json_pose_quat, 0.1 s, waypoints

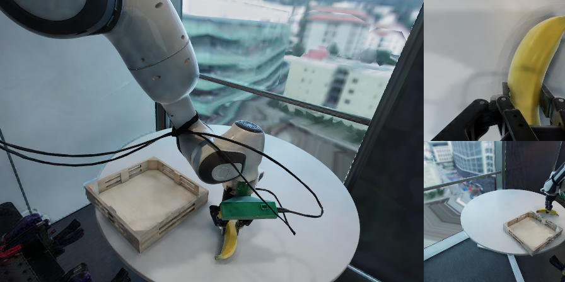R 562 -262 27, -1 0 -100, -69 72 0, 33. Camera 112 -476 587, 72 50 -47, 61 -79 9
{"arm": {"position": [0.562, -0.262, 0.027], "rotation": [0.005, 0.374, -0.927, 0.000], "gripper": 0.033}}

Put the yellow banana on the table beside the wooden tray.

{"arm": {"position": [0.573, -0.265, 0.018], "rotation": [0.002, 0.373, -0.928, 0.001], "gripper": 0.001}}
